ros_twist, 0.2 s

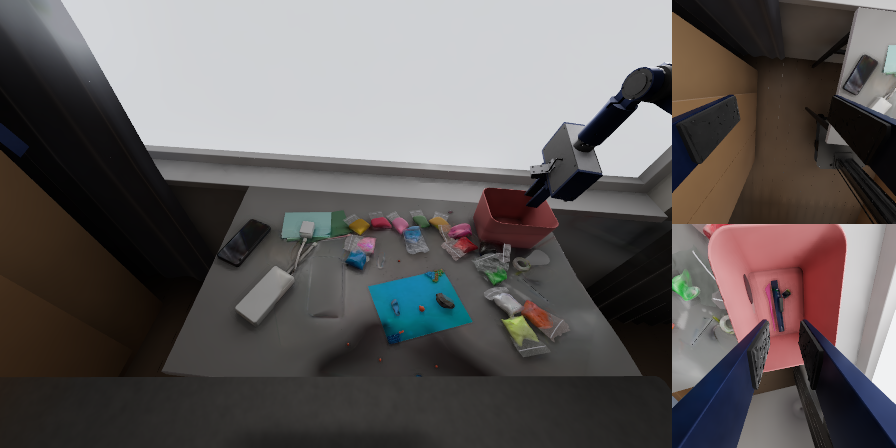R 636 -515 156, 15 -2 -99, 96 -25 15, 27. L 531 593 376, 18 0 -98, -1 -100 0, 86. Base. Head 0 49. Camera 117 -2 646, 66 0 -75, 0 -100 0

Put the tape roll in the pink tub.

right_twist: {linear: {x: -0.008, y: -0.038, z: 0.000}, angular: {x: 0.07, y: -0.15, z: -0.50}}
right_gripper: {position: 0.026}
left_twist: {linear: {x: 0.000, y: 0.000, z: 0.000}, angular: {x: 0.00, y: 0.00, z: 0.00}}
left_gripper: {position: 0.086}
cmd_vel: {linear: {x: 0.000, y: 0.000}, angular: {z: 0.00}}
head: {pan: 0.00, tilt: 0.00}
